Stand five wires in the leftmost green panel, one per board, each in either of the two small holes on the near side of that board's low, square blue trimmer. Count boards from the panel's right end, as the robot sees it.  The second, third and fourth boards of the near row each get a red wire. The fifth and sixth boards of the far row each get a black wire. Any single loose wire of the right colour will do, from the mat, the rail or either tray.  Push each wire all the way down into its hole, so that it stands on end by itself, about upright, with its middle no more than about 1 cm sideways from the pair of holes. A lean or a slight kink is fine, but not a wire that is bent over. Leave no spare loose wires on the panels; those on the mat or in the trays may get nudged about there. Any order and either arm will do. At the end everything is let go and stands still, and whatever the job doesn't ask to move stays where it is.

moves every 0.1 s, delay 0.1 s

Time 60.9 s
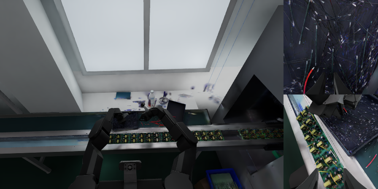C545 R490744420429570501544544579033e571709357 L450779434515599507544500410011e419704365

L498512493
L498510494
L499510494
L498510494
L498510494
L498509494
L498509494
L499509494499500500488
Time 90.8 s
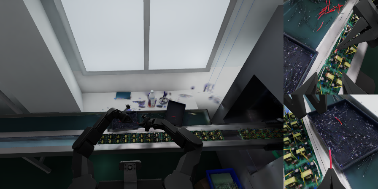C545 R487759417417548527535508593000e577711353 L474747419570572504547459422033e394714354

R502507502503495504500 L521514497
R499506501502497501500 L507513499
R496507501 L504510498
R493504499 L504507498
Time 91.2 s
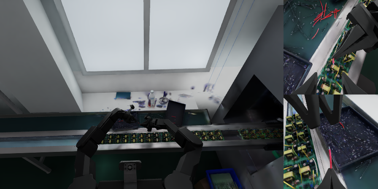C545 R490760417413542524529505596000e577711353 L480749419570571504547459421033e399714356

R493504499 L504507497
R493504498 L504507497
R493504499 L504507497
R495504498 L503505498
R499504499 L503503499
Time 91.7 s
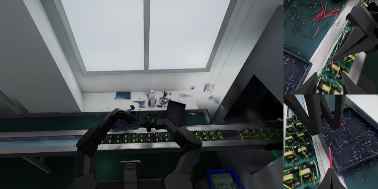C545 R488760417412542524528505596000e576711353 L480750419570572504547459421033e399714356

R501503500 L503502499
R501502500 L503501498
R500502499 L501501499
hold
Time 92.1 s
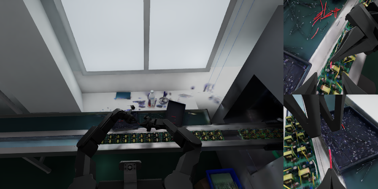C545 R488761418412542524528505596000e576711353 L481750419570572504546459421033e400715356

R499501499
R499501499
R499501499
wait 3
L503504499498501498500
L506508498498501497500
L508512498498500498500
L508512497
L507510498
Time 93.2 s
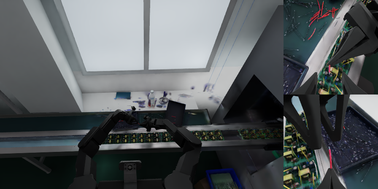C545 R488761418412542524528505596000e576711353 L484753418572569502544456422033e401716356

L504506499
L503506499500500500485
L503506500500500500485
L504508499500500501492
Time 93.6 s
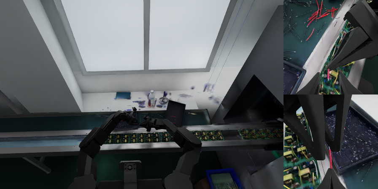C545 R488761417412542524528505596000e576711353 L485755418572569502544456422017e403717356

L505508499
L505507498
L503505499
L501503500
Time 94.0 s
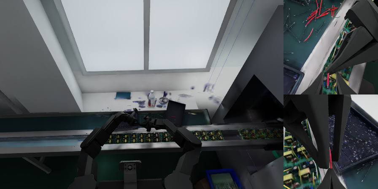C545 R488761417412542524528505596000e576711353 L487758417572569502544456421017e404718356

hold
hold
hold
hold
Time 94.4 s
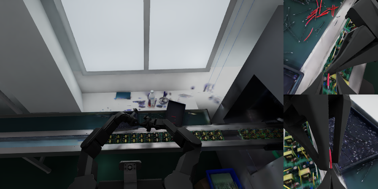C545 R488761417412542524528505596000e576711353 L487758417572570502544456422017e404718356

hold
hold
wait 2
L500499500500500500483
L500499500500500500483
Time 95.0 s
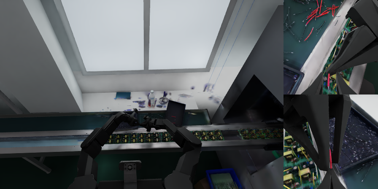C545 R488761417412542524528505596000e576711353 L487758417572570502544456422011e404718356

L500499500500500500495
hold
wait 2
R500500500500500500514
R500500500500500500514
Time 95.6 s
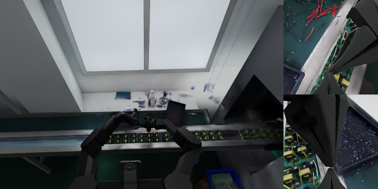C545 R488761417412542524528505596003e576711353 L487758418572570502545456422000e404718356

R500500500500500500512
hold
hold
hold
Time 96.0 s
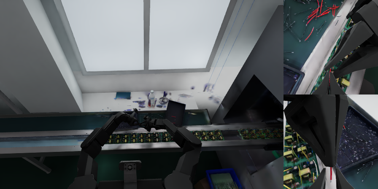C545 R488761417412542524528505596013e576711353 L487758418572570502545456422000e404718356

hold
R507499498500500500513
R513497496500500500513
R519497495500500500512
R525497496500501500506
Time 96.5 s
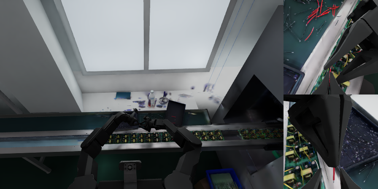C545 R488760416412542522527505596026e576711353 L487758418572570502545456422000e404718356

R520499499
R511499500
R504497500
R504497500
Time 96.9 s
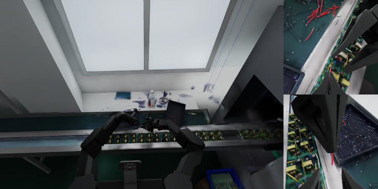C545 R493761415412542523527505596029e579711351 L487758418572570502545456422000e404718356

R505498500
R505498501
R506498501
R505499501
R503499500
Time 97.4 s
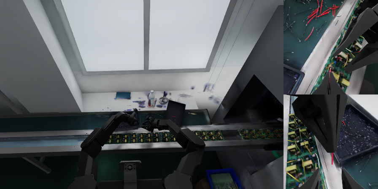C545 R494760415412542523528505596029e580710351 L487758418572570502545456422000e404718356

R500500500
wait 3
R515495498500506499500 L501500499499493505500
R529491495499511498500 L502501498499486510500
R550489490499515497500 L513499483501484515500
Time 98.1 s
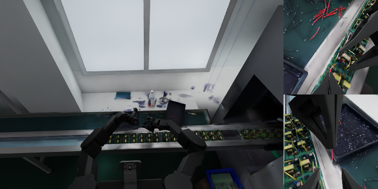C545 R500759416416544531536505593029e586710346 L488757420566575510557459429000e405719356

R558491493499518496500 L516505474499479519500
R558495493499519497500 L527505461499480518500
R557500496500520497500e530499462 L535505459499481518500
R546505496499519497505e521504468 L542507456498483517500
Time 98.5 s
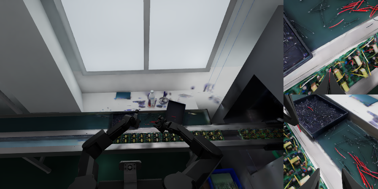C545 R526758416432549554563502577029e600707333 L489761412531591527590481462000e412720357

R537506498499519497505 L537511461498482517500
R517502499499514497500 L523517472499487513500
R504498498499510499500 L514518483501492510500
R496497498500504501500 L500522493501495506500e515496502
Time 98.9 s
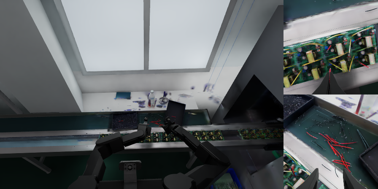C545 R538760417450553568581500559033e605708325 L502766398509595528598496481000e428721360

R495499497 L496527495500498503500e504501500
R498500499 L493519498501499503500
L493515500
L493513500499498502500
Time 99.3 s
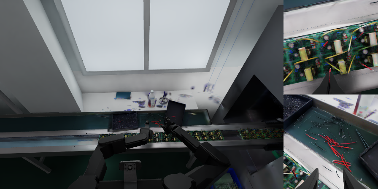C545 R537760416450553568581500559033e605709325 L503771396508595530598497481000e431721360

L492512499498498503500
L493509500
L494507501
L495506502
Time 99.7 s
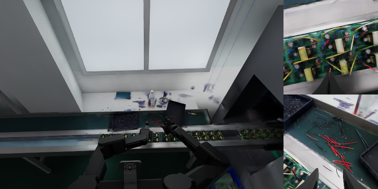C545 R537760416450553568581500559033e605709325 L502773396508595529598498482000e432721359

L495506502
L496505501
L498503500
L498502499
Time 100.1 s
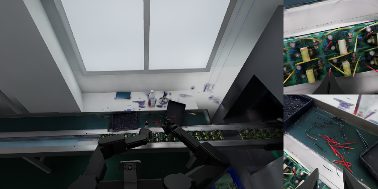C545 R537760416450553568581500559033e605709325 L501774396506596529598499483000e432721359

L499502499
L499502500
hold
hold
hold
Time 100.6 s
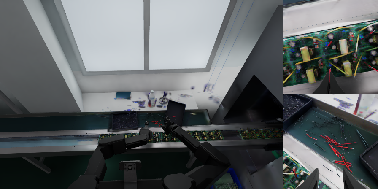C545 R537760416450553568581500559033e605709325 L501774396506596529599499483000e432722359

hold
L499503499
L499506498
L499508496500500499500
L499508497
L499505498
L500502499501499499500
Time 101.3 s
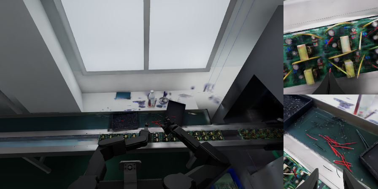C545 R537760416450553568581500559033e605709325 L501778394506596528599499483000e431724358

L501503499e501499501
L501504497e501499501
L501502496
L501498500
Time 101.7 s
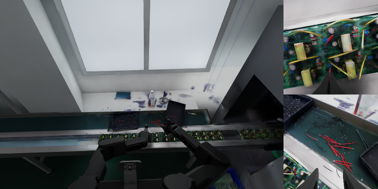C545 R537760416450553568581500559033e605709325 L501780394506595529599499484000e431725357

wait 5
L501499500501501500500
L503500500501502500500
L503500500
hold
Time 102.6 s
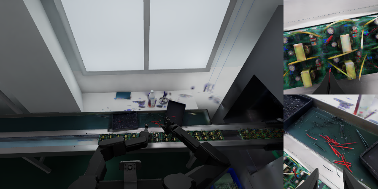C545 R537760416450553568581500559033e605709325 L501780394506595530599499483000e431725357

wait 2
L501501499
L501502499
L501503498
L500504497
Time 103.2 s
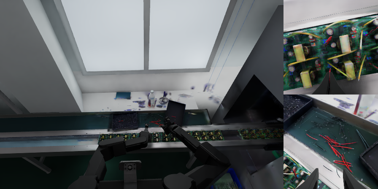C545 R537760416450553568581500559033e605709325 L501780394506595530598499483000e431725357

L501505496
L500505496
L500504497
L500503497
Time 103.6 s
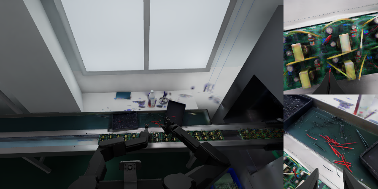C545 R537760416450553568581500559033e605709325 L501781394507595531598499482000e431726357

L500503497
L500503497
L500503497
L500502497
L500500500
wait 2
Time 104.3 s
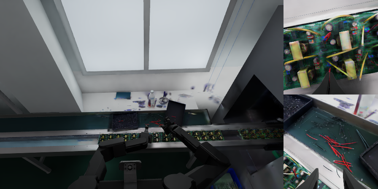C545 R537760416450553568581500559033e605709325 L501782393506595530598499482000e431726357

L500500501501499499500
L500501501
L501502499
L500503499
L500503499
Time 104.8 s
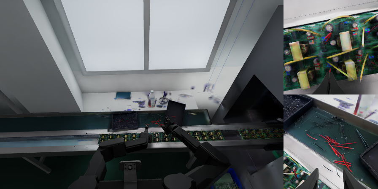C545 R537760416450553568581500559033e605709325 L501782393506595531598499483000e431726356

L500502499
L500502499
L500502499
hold
hold
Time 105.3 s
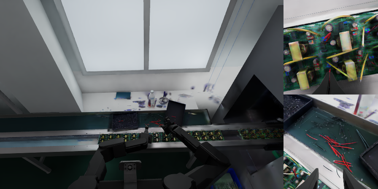C545 R537760416450553568581500559033e605709325 L501782393507595531598499483000e431727356

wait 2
R499500500499496496500 L500501500501500500515
R498500501497492492500 L500500500501500500515
R497498508498488487500 L500494499500500500511
R496495516498485484500 L500485502
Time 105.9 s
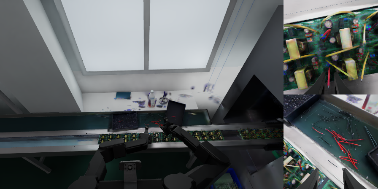C545 R536761414448561559573496569033e604707328 L501783392506595530599499483014e431727356

R486498519497484484500 L501474503
R480500521497484484500 L501464506503501500500
R478503522496484483500 L497459512504508496500
R479503524497485483500 L493461515504514493500
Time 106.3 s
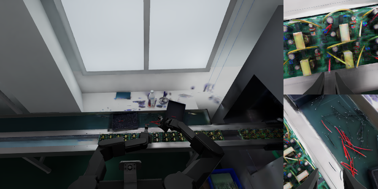C545 R529762418450575543553488584033e597702338 L501777391508596529598498481014e428724358

R477503526497485484500 L473460525500517489508
R477505526496485483500 L463452537500521486508
R479508527497485483500 L452446549502518486508
R480509526497485483500 L452450549502516487505
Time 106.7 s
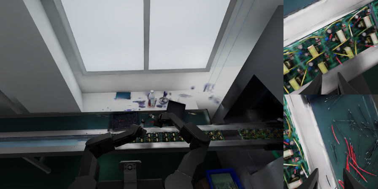C545 R517765425461589524522484596033e577697356 L490762399534592518583479449022e407717357

R485511524496486482500 L454458549500517487506
R486512523496486482500 L450463551499517487505
R490511521498489485500e433489524 L452470550500513489506
R496511518499492487500 L459476543499511490500
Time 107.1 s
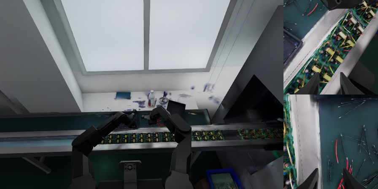C545 R509771429475596512497487599033e556693367 L477750410554584503558465427028e394709356

R502512512499498493500 L478485527498509492500
R505510511501502495500 L489491521499505494500
R507504508501502497500 L504490511500504496500e511487509
R506501504 L507489509e508487507
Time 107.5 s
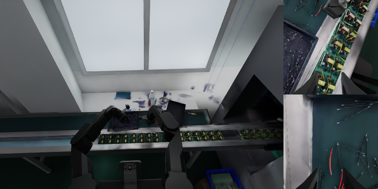C545 R508777433481598509492489599033e540692370 L467747418563577492543456421031e393705357

R502499503 L504488506
R500499502 L504491505
R500498502 L504492504
R500498502 L504492504
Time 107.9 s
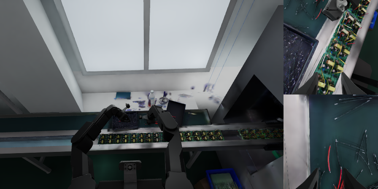C545 R508777433482598509493489599033e539692370 L467746418562578492544457421031e394703358

L504492503
L504495502
R501499501 L502499500
R501499501
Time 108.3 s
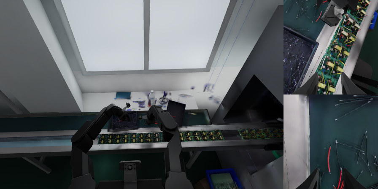C545 R508777433483598509492489599033e539692370 L468745419562578493543458420031e395702359

R501499501
R501499501
R501498501
hold
R500498501
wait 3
R501503500500497500484
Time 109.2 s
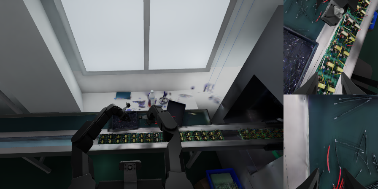C545 R508777433483598510492489599033e538692370 L468745419562578493543458420031e395702359

R502506500500495500484
R503508500500495499486
R501508499500495499500
R501506499500497499500
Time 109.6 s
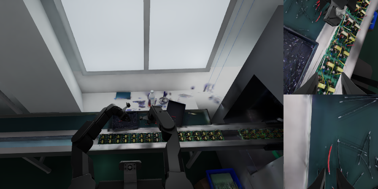C545 R509779433481598508485489598013e535692370 L468745419562578493543458420031e395702359

R501506500
R500508500
R499508499
R498507497
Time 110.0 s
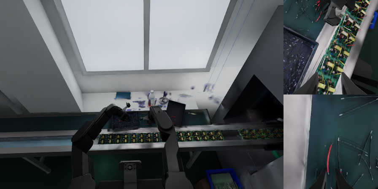C545 R509779434482598509483488598012e533692370 L468745419562578493543458420031e395702359

R500507496
R499507496
R499507496
R499507496
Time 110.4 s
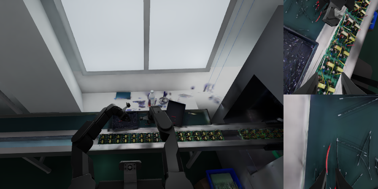C545 R509779434482598509483488598012e532692370 L468745419562578493543458420031e395702359

R500507496
R499506497
R499503498
hold
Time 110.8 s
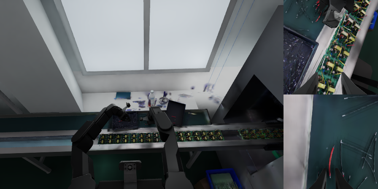C545 R509781433483598508483489598012e532693370 L468745419562578493543458420031e395702359

hold
hold
hold
hold
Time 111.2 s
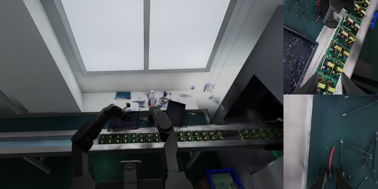C545 R509781433483598508483489598012e531693370 L468745419562578493543458420031e395702359

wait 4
R500501500
R500504499
R502507498
R502508497
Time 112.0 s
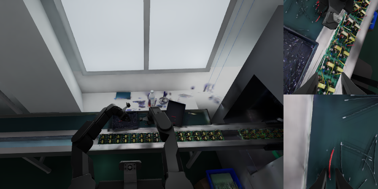C545 R509782433482598509483488598012e531693370 L468745419562578493543458420031e395702359

R501508497
R501508497500500499489
R501508497500500499489
R501507499
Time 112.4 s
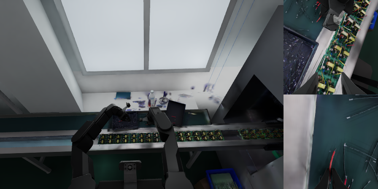C545 R509782432483598508482490598002e532694370 L468745419562578493543458420031e395702359

R501506499
R501505499
R501505497e496504499
R502503498e500502500
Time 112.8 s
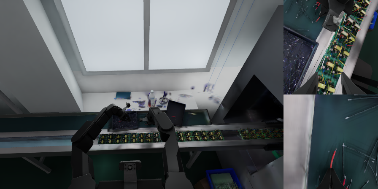C545 R508782433482598509484488598000e533694370 L468745419562578493543458420031e395702359

R505500498499498497500e501501500
R501492499
R502485501
R501477498
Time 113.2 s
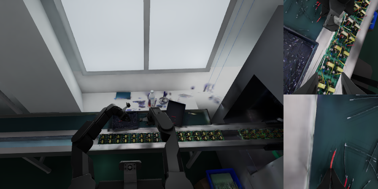C545 R508782431483598507483490598000e536693370 L468745419562578493543458420031e395702359

R505470497
R505475501
R501485504
R499493504
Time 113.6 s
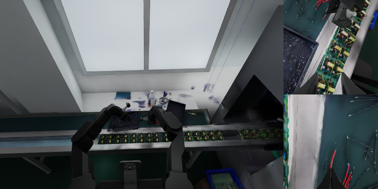C545 R510776430483598508484490598000e545691370 L468745419562578493543458420031e395702359

R499494503
R500494503
R500494503
R500495503
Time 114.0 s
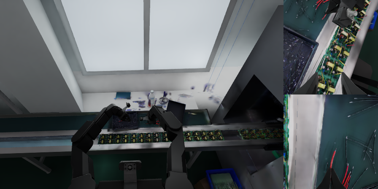C545 R510775430483598508484489598000e545691370 L468745419562578493543458420031e395702359

R500497502
hold
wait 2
R498491499501501506500
R496483498502502513500
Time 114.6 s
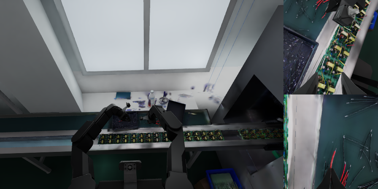C545 R509774430482598508484489598000e547690369 L468745419562578493543458420031e395702359

R491478491503503523500
R492480487503505527500
R483491476502503529500 Le499490502
R473504468500502529500 Le499488503
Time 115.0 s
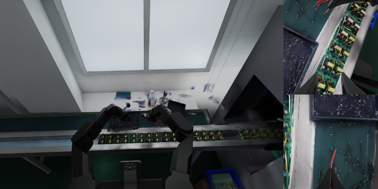C545 R503762429448584518497477597000e564693364 L470745419564576492542456421031e395702359

R469507466500501529500 L507502501500501503500
R472504471501502529500 L518503501
R481502479501503525500 L528505500500501501500
R487503483501503521500e512533481 L536506497499503502500
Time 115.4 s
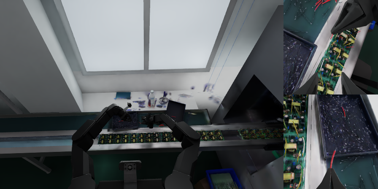C545 R491761420422559521507476597000e573704357 L472745419562578492544458420031e397700360

R493501490500502514500e507525486 L528510498
R497501494499502509500 L516513500
R501501498500502504500 L504512501
R502504497 L500509500
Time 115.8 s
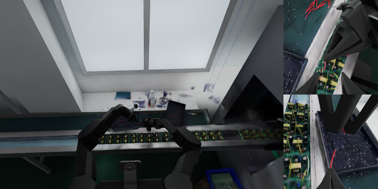C545 R487760418412542523514477596000e575712353 L482747418561579490541458419031e404701363

R503507495 L499507500
R504507496 L499507500
R504507496 L500506500
R504506497 L499506500
